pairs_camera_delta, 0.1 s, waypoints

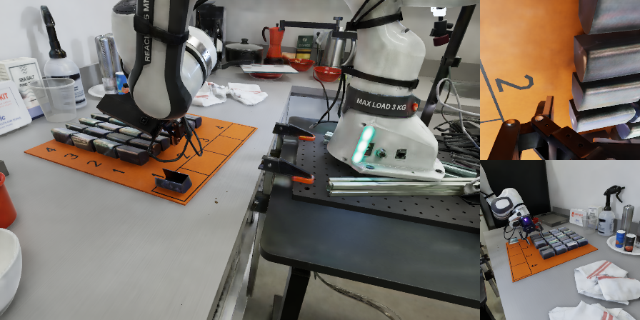R -206 -61 721, -10 56 82, -88 -43 19, 88. Camera 350, 5 -87 -50

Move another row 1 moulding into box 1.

position x=-11 y=+0 z=-2 rotation rx=+0.2 ry=-0.8 rz=+1.2 grip=+1
